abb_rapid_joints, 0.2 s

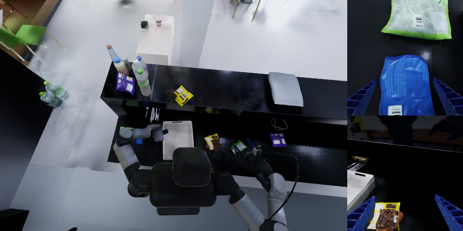R joints 76 -51 -51 -124 11 -42 -9, 237 -424 302, 90 35 -28, 35 -94 -3, 103. L joints -78 51 -98 -102 64 93 -78, 319 315 36, 1 63 -77, 100 -2 0, 102. Camera 54 54 1281, 36 -2 -93, -1 -100 1
T_ROB_R: MoveAbsJ [76.0,-50.8,-50.6,-123.8,11.0,-41.9,-9.0], vmax, fine, tool0;
T_ROB_R: g_MoveTo 103.4;
T_ROB_L: MoveAbsJ [-77.8,50.6,-97.9,-101.5,64.1,92.7,-78.0], vmax, fine, tool0;
T_ROB_L: g_MoveTo 102.4;

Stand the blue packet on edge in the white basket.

T_ROB_L: MoveAbsJ [-77.3,50.0,-98.1,-100.7,63.7,92.1,-77.9], vmax, fine, tool0;
T_ROB_L: g_MoveTo 103.4;
